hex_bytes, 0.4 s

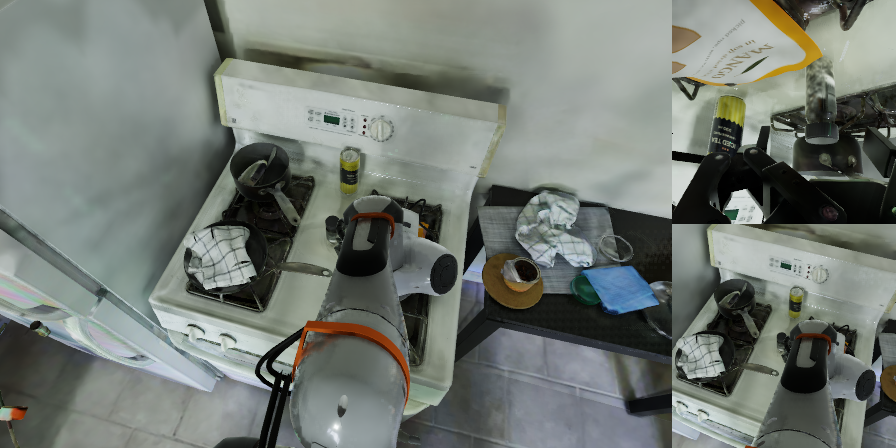R 39 774 474, -40 66 64, -83 3 -56, 77. Camera 891, 0 84 54, 100 0 0

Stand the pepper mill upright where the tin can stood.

7787F856A7FB7FD80300F
